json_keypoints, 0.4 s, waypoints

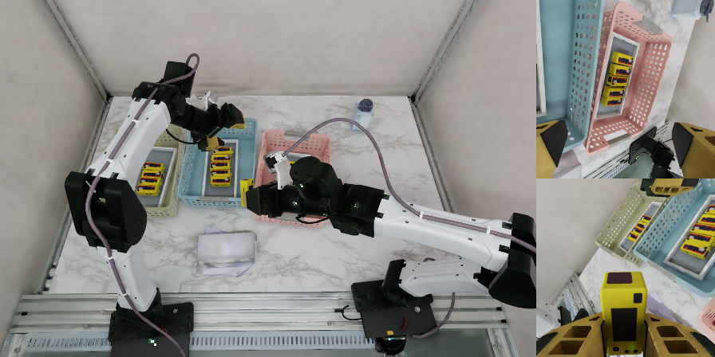R 204 39 239, 41 79 -45, 52 -61 -60, 25. L 400 71 213, 12 -69 -72, 7 -71 70, 78. Camera -118 41 856, 50 -7 -86, -11 -99 1
{"right": {"points": [155.8, -56.6, 293.3, 192.7, 52.1, 252.0, 216.1, 25.0, 225.4]}, "left": {"points": [386.1, 153.7, 299.4, 403.9, 36.4, 247.4, 397.1, 106.2, 179.4]}}

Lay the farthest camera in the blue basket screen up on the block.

{"right": {"points": [137.2, 12.6, 276.3, 156.1, 67.6, 169.7, 157.6, 32.1, 158.2]}, "left": {"points": [435.5, 129.9, 253.7, 482.5, 62.6, 153.7, 491.7, 157.9, 140.6]}}
